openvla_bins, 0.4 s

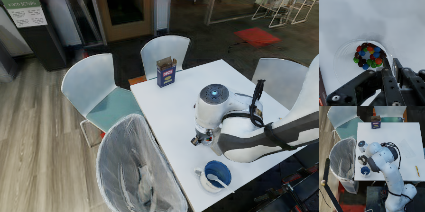R 191 150 685, 15 53 83, -74 62 -26, 11. Camera 672, 2 -65 -76

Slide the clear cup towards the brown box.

128 126 126 117 119 136 33
